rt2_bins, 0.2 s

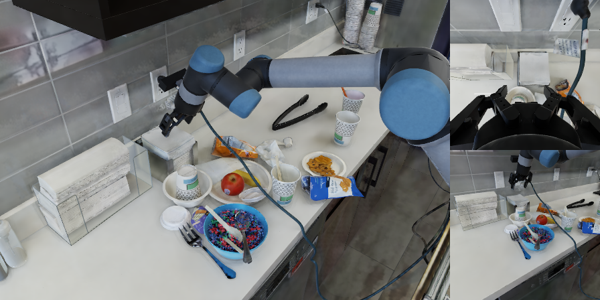R 832 309 232, 47 0 -88, 1 -100 0, 85. Camera 129 917 850, 51 -61 -61, -76 -65 1

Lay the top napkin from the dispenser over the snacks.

0 153 125 118 127 136 127 0
